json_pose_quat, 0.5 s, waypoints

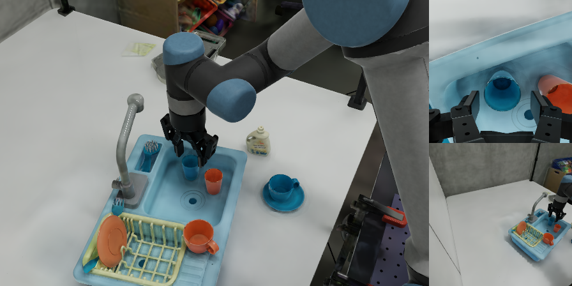R 578 -78 117, -2 1 -100, -99 10 2, 52. Camera 215 508 887, 31 -61 -73, -89 -46 0
{"arm": {"position": [0.578, -0.078, 0.117], "rotation": [0.004, 0.671, -0.742, -0.007], "gripper": 0.052}}

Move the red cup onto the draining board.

{"arm": {"position": [0.512, -0.066, 0.132], "rotation": [0.001, 0.453, -0.891, -0.002]}}
